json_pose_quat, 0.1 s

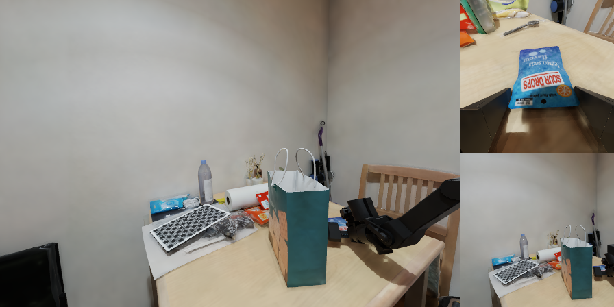R 505 -283 14, 61 -61 -51, -71 -71 -1, 86. Camera 257 411 434, 81 -57 -15, -58 -81 -6
{"arm": {"position": [0.505, -0.283, 0.014], "rotation": [0.186, 0.801, -0.334, 0.460], "gripper": 0.086}}

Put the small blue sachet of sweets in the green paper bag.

{"arm": {"position": [0.502, -0.279, 0.014], "rotation": [0.185, 0.802, -0.334, 0.459]}}
